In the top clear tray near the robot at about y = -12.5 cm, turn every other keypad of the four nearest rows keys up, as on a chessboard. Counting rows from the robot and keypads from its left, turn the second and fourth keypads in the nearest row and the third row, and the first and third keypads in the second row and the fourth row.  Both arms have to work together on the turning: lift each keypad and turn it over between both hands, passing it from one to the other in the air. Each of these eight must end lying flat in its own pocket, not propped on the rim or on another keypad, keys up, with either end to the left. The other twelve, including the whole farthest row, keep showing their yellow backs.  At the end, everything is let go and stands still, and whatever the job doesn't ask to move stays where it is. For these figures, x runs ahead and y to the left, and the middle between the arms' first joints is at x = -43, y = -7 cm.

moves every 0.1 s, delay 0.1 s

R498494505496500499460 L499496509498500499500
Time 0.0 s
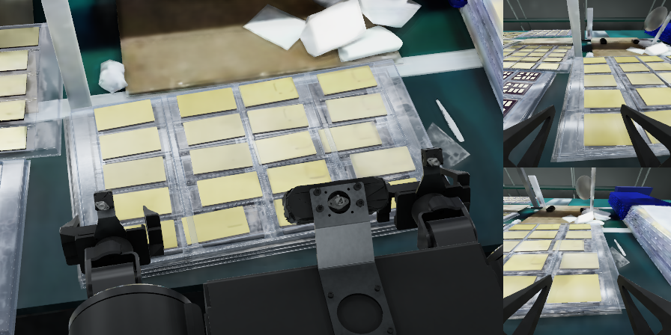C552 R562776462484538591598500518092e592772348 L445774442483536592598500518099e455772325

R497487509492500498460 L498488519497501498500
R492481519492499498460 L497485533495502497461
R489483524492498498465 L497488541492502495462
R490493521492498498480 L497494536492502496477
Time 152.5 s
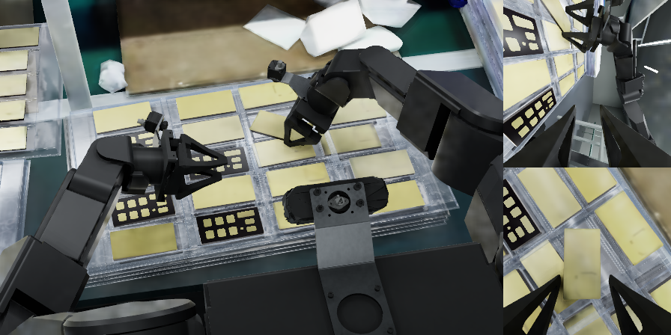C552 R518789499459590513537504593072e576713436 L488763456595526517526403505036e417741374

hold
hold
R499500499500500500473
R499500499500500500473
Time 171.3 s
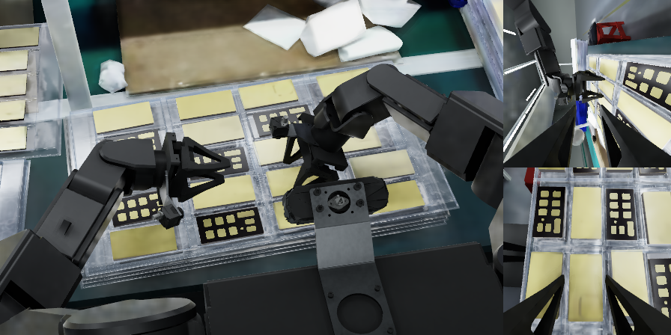C552 R515786470448585488479501598062e592719432 L489763455595526516474596495036e414737376

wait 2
R503501502
R504502504501501498500
R506503504501501496500
R506503502501501496500
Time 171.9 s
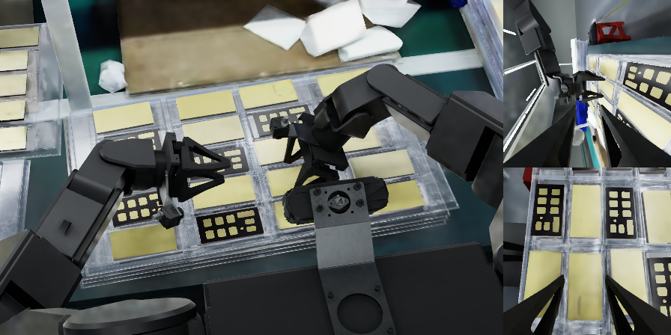C552 R516787471450586490479500598062e592719431 L489763455595526516474596495036e414737376

R507503502501501495500
R506502501500500496500
R505502501500499496500
R506503502501500495500
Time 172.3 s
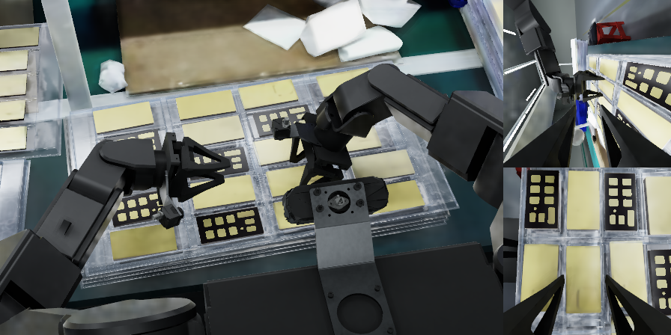C552 R518788472454588491480500598062e592719431 L489763455595526516474597495036e414737376

R507504501501499495500
R506503500500499495500
R506503500500499496500
R500500500500500500500
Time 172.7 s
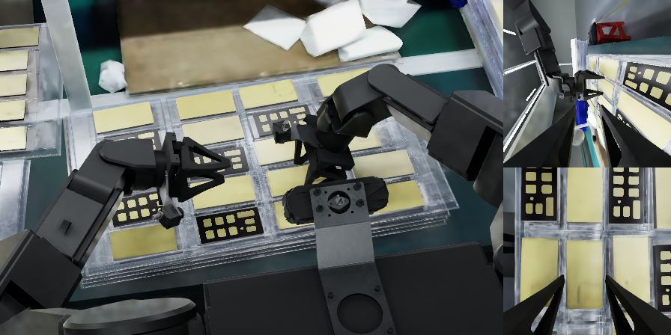C552 R520789472459591491479500598062e592719432 L489763455595526516474597495036e414737376

R500500500
hold
hold
hold
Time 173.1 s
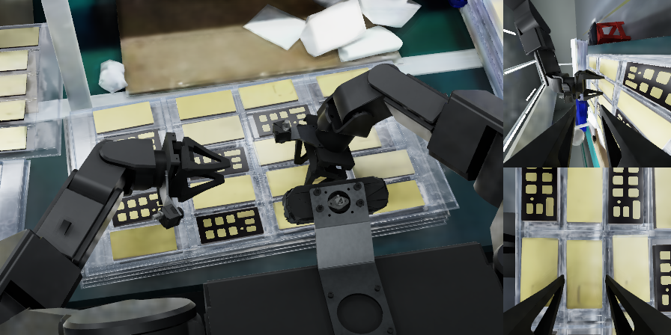C552 R520789472458590491479500598062e592718432 L489763455595526516474597495036e414737376

hold
R501501500500500499484
R501501500500500499484
R501500500500500499491
R501500500500500499493
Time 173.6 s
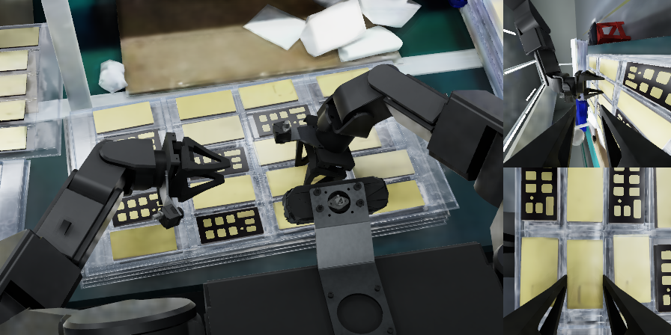C552 R520789472458590491479500598052e592718432 L489763455595526516474597495036e414737376

R500500500500499500494
R500500500500500500494
R501495503500500499504
R501490505
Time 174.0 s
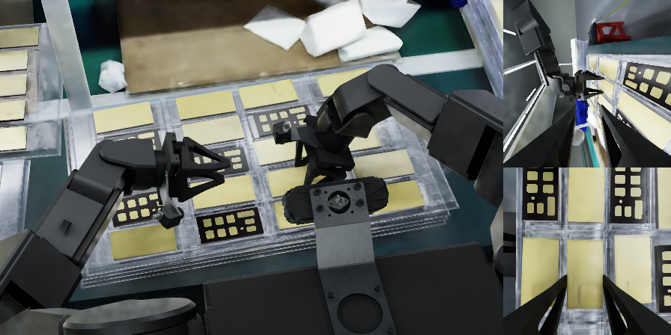C552 R520788472459591490479501598052e592717432 L489763455595526516474597495036e414737376

R499482509
R498477511
R491472500500502505490
R485469487499502508504
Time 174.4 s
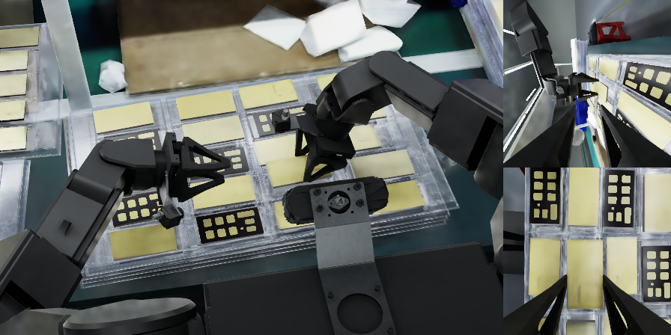C552 R519781474459591491481501598052e593715432 L489763455595526516474597495036e414737376

R481472477499499511500
R478480474499499513500
R480486475498500512490
R486487480498500510490
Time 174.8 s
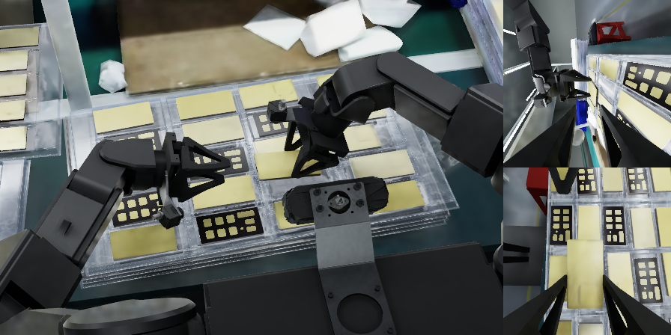C552 R513773464446584489481501598052e599717430 L489763455595526516474597495036e414737376

R490489489499500507504
R487484487499500508500
R484480482498501510500
R488485485499499507500
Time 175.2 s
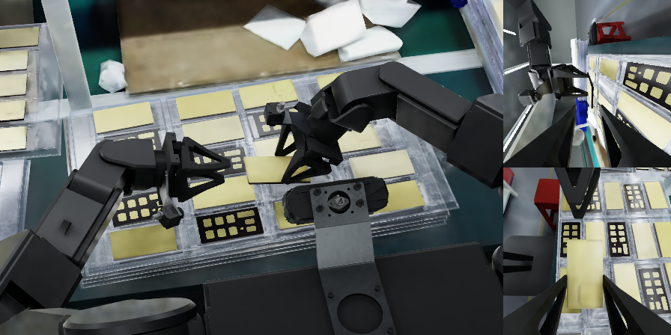C552 R509769460439579489483501599052e601719428 L489763455595526516474597495036e414737376

R495493493500499504500
R498495500
R498496500500500502490
R498497500500500502504
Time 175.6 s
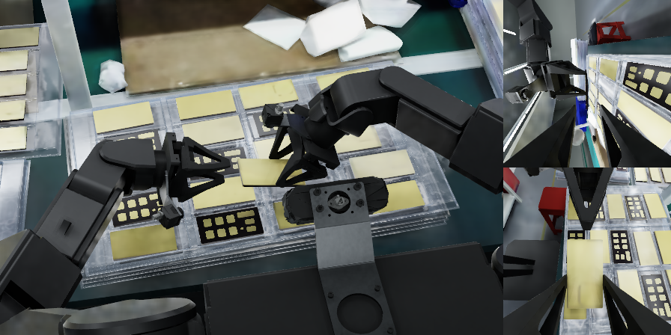C552 R508768458438578488482501598052e602721427 L489763455595526516474597495036e414737376

R498496500
R498498499
hold
R499499499500500500490
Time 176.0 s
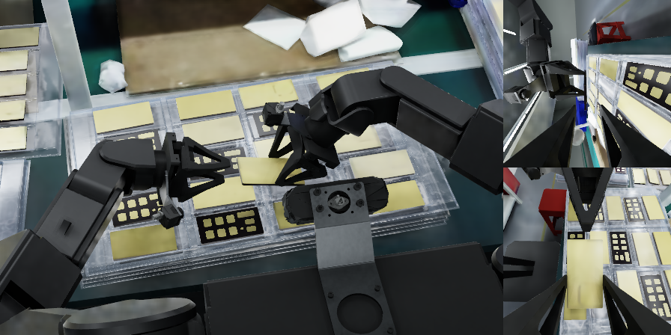C552 R508767458437577488482501598052e603721427 L489763455595526516474597495036e414737376

hold
R499499500500500500504
hold
hold
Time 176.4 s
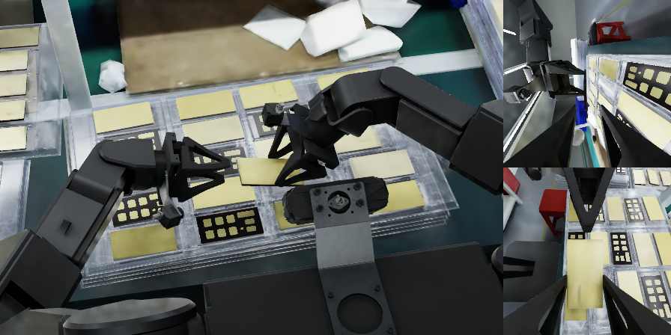C552 R508767458437577488482501598052e603721427 L489763455595526516474597495036e414737376

L510501502
L519502503
L521502502
R500499501500500500490 L522502502500501499500
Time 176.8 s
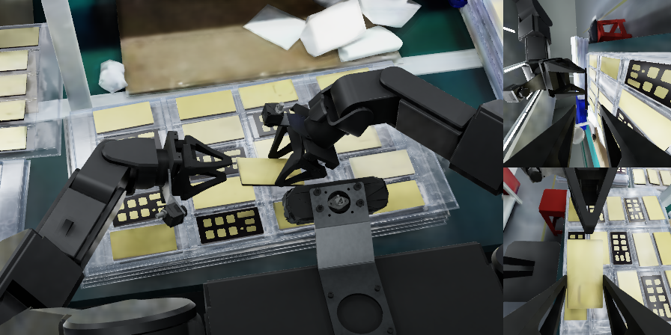C552 R508767458437577488482501598052e603721427 L492762456595525518475597495036e415738377

R500499501500500500504 L518504501
L516505500
L515505499
R501501501500500500490 L514504499
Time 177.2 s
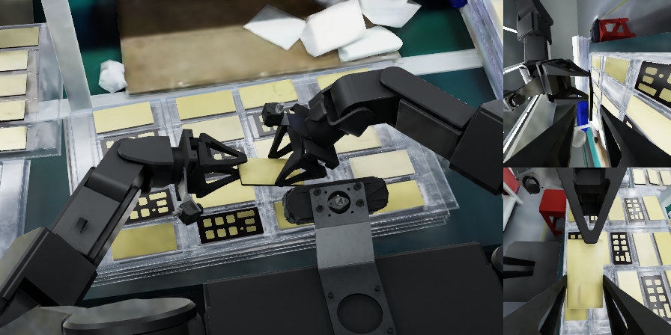C552 R508767458437577488482501598052e603721427 L497763457595524518476597495036e418739378

L509504499499501501465
R500500500500500500504 L506503499499501501465
L505502499500501500480
R500501499500500500490 L505500499
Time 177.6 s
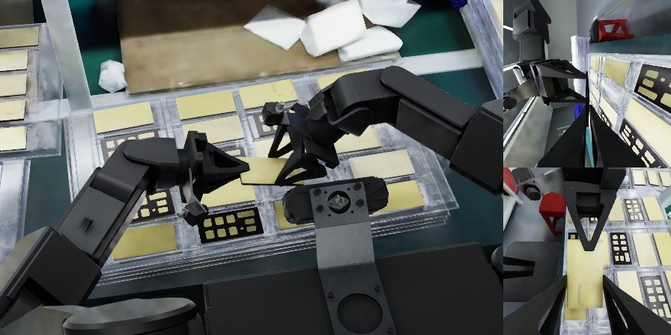C552 R508767458437577488482501598052e603721427 L498764457595526518475597493004e419740379

L505501499
R500501499500500500504 L506500499
R500501500500500500540 L505500499
R500501500500500500540 L505500499
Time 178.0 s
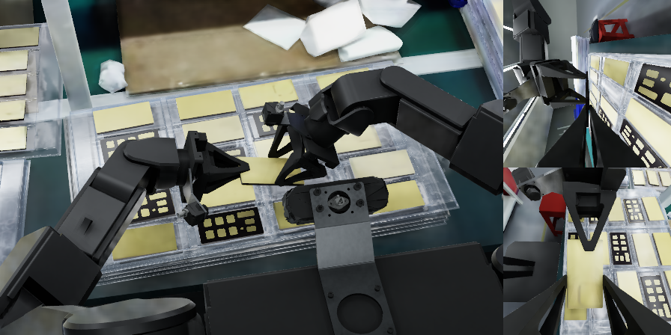C552 R508767458437577488482501598064e603721427 L498764457595525518476597493004e419740379

R500500500500500500531 L503501499
R500500500500500500512 L499502500
L498502500
L498501500
